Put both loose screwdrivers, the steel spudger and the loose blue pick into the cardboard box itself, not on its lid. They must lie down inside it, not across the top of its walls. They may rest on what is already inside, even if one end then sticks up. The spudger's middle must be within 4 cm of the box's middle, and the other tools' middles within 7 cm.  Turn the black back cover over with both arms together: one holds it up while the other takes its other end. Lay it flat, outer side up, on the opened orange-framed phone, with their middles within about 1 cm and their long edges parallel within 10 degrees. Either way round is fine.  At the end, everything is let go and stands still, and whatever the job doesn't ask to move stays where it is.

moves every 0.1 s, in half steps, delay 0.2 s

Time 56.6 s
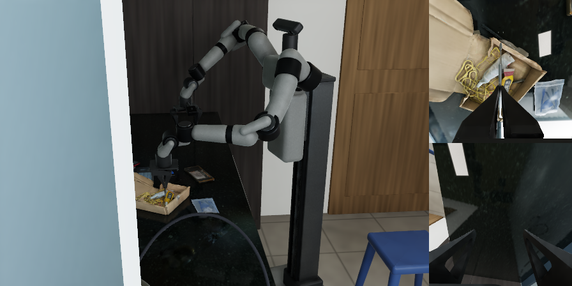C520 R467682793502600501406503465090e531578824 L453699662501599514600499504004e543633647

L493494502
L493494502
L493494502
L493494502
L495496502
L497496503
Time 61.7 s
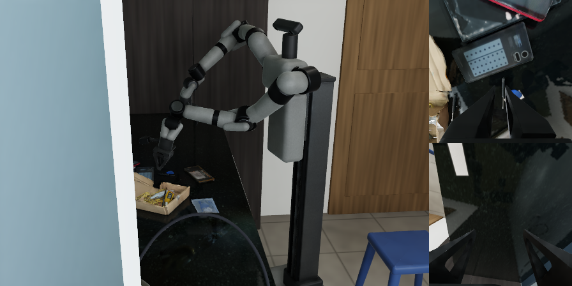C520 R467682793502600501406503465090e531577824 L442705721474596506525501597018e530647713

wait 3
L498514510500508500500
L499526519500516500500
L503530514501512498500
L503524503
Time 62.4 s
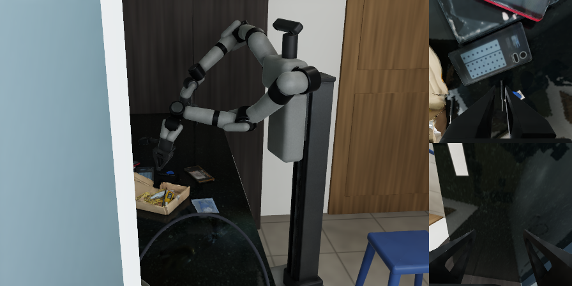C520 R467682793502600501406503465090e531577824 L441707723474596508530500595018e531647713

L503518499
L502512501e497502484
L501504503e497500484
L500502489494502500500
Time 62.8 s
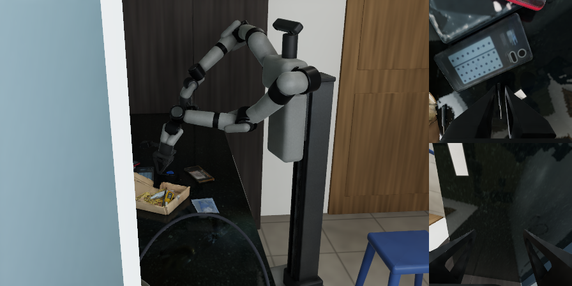C520 R467682793502600501406503465090e531577824 L442711726475596511531497595018e531648712

L503502491496502501482
L505502493496502499482
L503504492496500499493
L501502492
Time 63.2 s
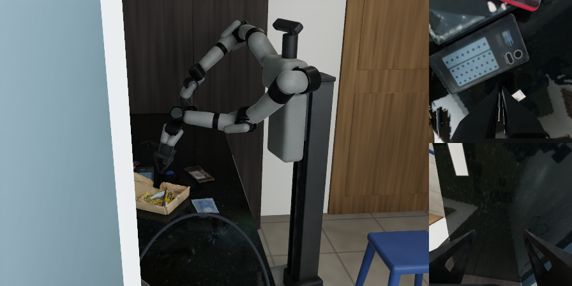C520 R467682793502600501406503465090e531577824 L442711725474596509533500594004e530648711

hold
hold
hold
hold
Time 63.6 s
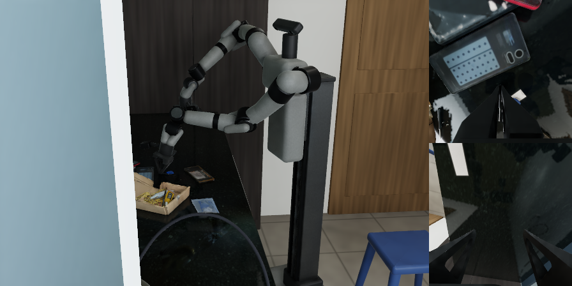C520 R467682793502600501406503465090e531577824 L441711724474596509532500595004e530648711

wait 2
L502484494
L502466488
L502444454499502502496
L497426427501504504496
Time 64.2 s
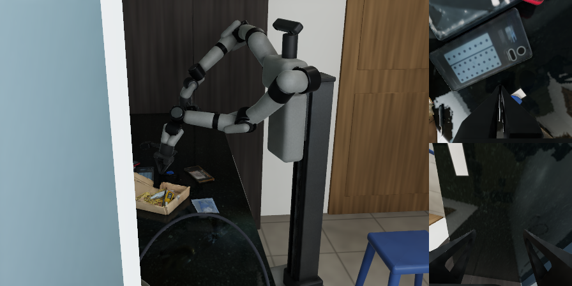C520 R467682793502600501406503465090e531577824 L444710723477597508532500595004e530648707

L500438400495524502496
L508458392491546497496
L510478391486556493497
L505486400485558495497
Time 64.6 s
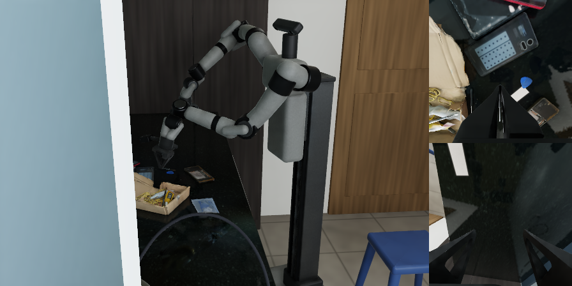C520 R467682793502600501406503465090e531577824 L445699708480597511547500588004e531647688

L508492420487562495497
L510496427489562494497
L512498426488560491497
L513498428488560491497e519452430
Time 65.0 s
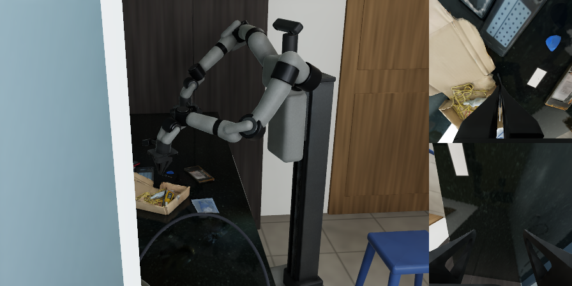C520 R467682793502600501406503465090e531577824 L446698688488599508579505561004e533640665

L511494429490562492497e517446436
L507494424488562493497
L510516427489552494497
L511534440492544493497
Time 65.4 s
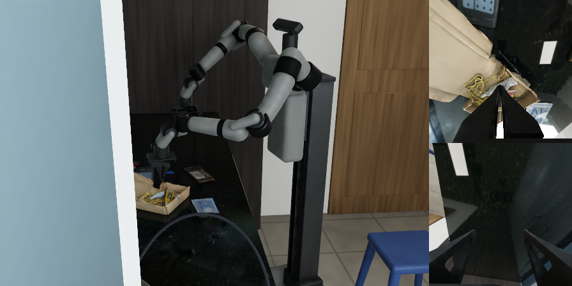C520 R467682793502600501406503465090e531577824 L448697673496600503598503519004e537633654

L509544469496526494497
L502542494500510500497e492498510
L496524511502504501514e493498508
L499508521503504499512
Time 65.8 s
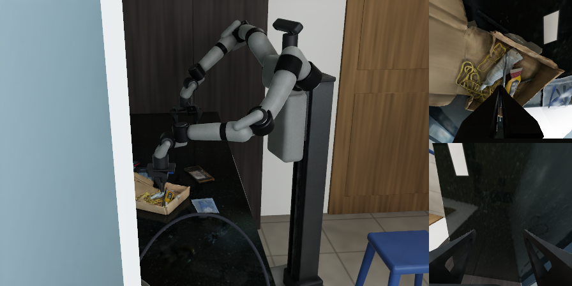C520 R467682793502600501406503465090e531577824 L450705662500600499600500502004e538630651

L496496524504506501509
L498498518
L498500516
L498500516
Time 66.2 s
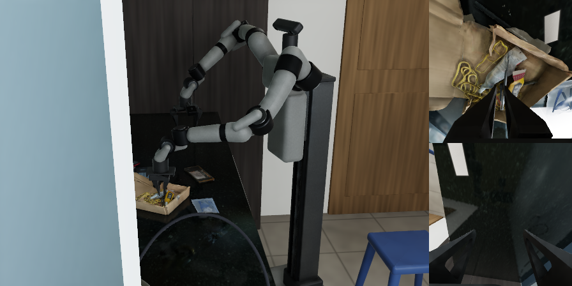C520 R467682793502600501406503465090e531577824 L450706663501600499600499501014e537630651

L498498512
L498498510
L498500510
L500500506
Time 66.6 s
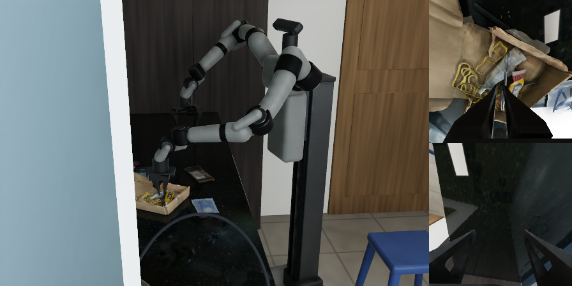C520 R467682793502600501406503465090e531577824 L450706664501600500600499500014e537630651

L501500504
hold
hold
hold
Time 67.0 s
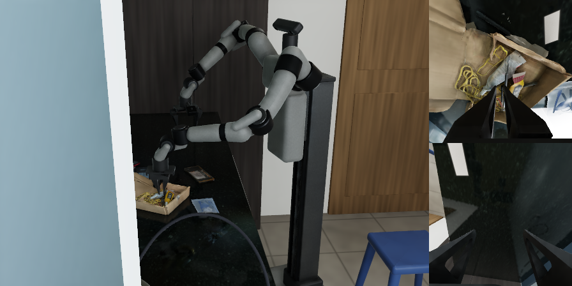C520 R467682793502600501406503465090e531577824 L450706665500600500600500500014e537630651

L500484500500498500500
L501466503500496500500
L498456516500474506500
L499456525498454510500
L501478543502448511500
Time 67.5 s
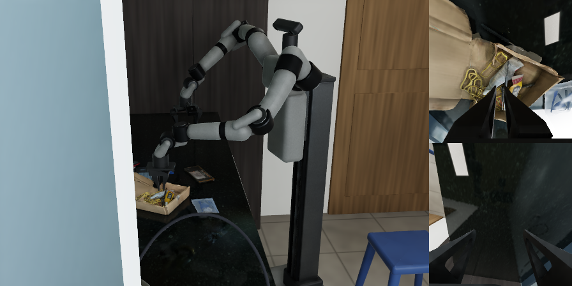C520 R467682793502600501406503465090e531577824 L449701668497600501600503507014e537630651

L501494549502446513500
L501506556502444513500e485526535
L503508567503446514500
L501502568505444517500
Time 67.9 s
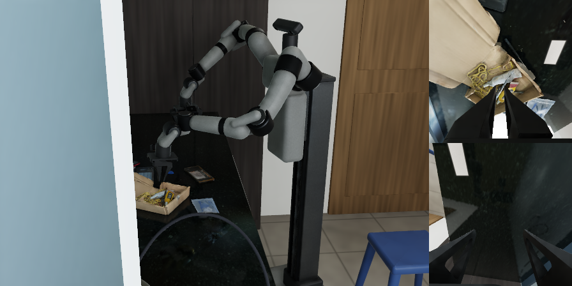C520 R467682793502600501406503465090e531577824 L449697676488599498588512545014e536633655

L501502568505444517500
L506506577505446515500
L509506576503446514500
L502518554503460510500
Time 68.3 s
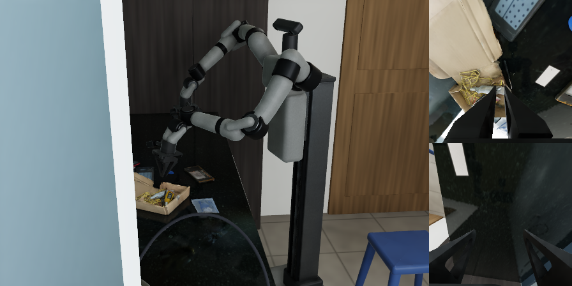C520 R467682793502600501406503465090e531577824 L449697689478597493562519576014e534642668

L509542544507462505500e525582637
L514554537507474498500e523558606
L510546525508492495500
L498526495
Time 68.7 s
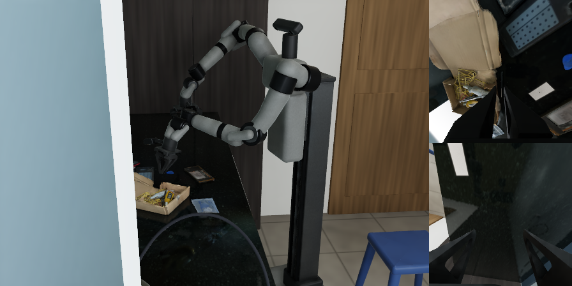C520 R467682793502600501406503465090e531577824 L449701697474596490544521587014e535653686

L495518492
L501516503
L507514498e506508513
L506510496e505506510
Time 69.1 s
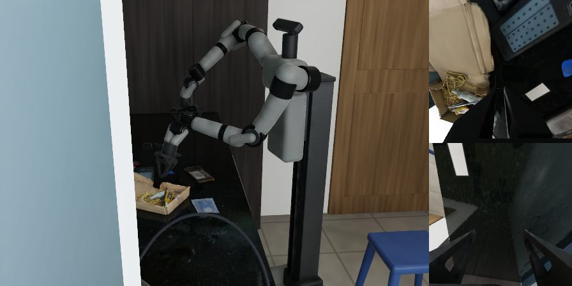C520 R467682793502600501406503465090e531577824 L447703696473596490543522588014e537656693

L505508498
L504506501
L504506501
L504506499
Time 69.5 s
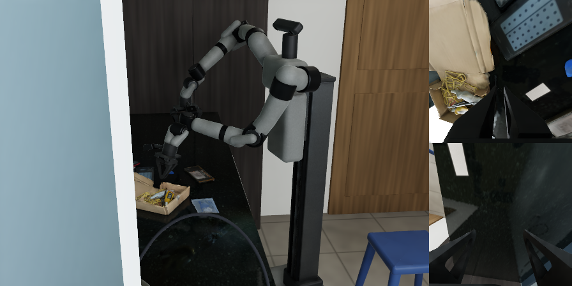C520 R467682793502600501406503465090e531577824 L447704695473596489543522587014e537657694

L504506499
L503506499
hold
hold
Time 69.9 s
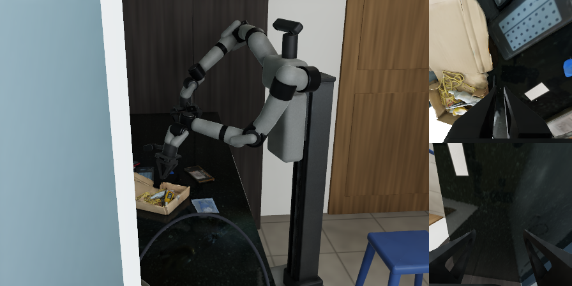C520 R467682793502600501406503465090e531577824 L447704696474596490543521588014e538657694

hold
hold
L495506492502502494500
L490512486505502487500
L490518481506502483500
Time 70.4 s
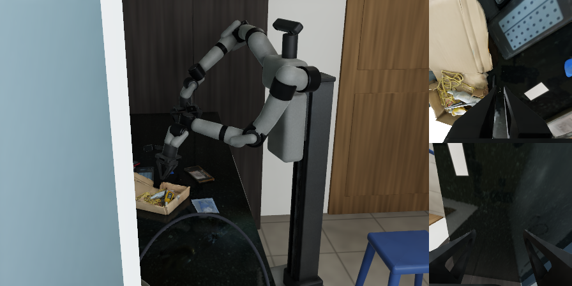C520 R467682793502600501406503465090e531577824 L448706695476596490544520588014e536656694

L480506486507504486500
L481504493505504491500
L488504498
L492504504
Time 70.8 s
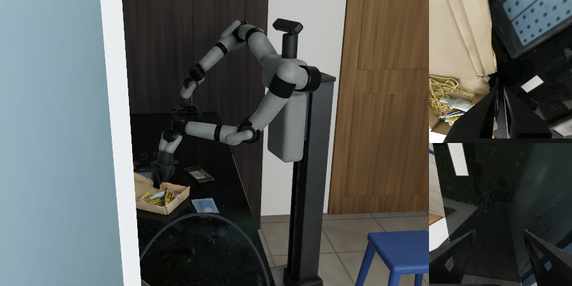C520 R467682793502600501406503465090e531577824 L446710691487599494547511588014e532652694

L496504501
L496504501
L496504499
hold
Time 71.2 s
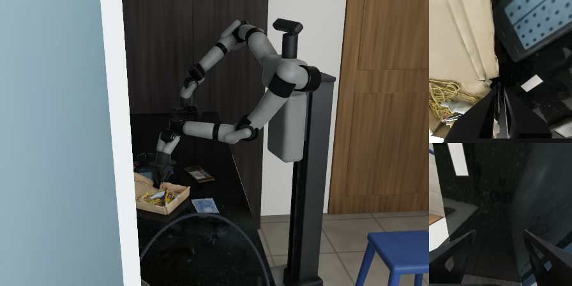C520 R467682793502600501406503465090e531577824 L445711692487599494547512587014e531651695

hold
L500502500502498501486
L500502500502498501486
hold
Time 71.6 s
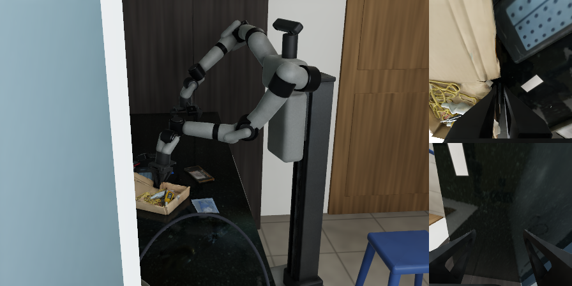C520 R467682793502600501406503465090e531577824 L445711691486599494547511588004e531651695

hold
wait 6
L505492510
L510482519
L512456526
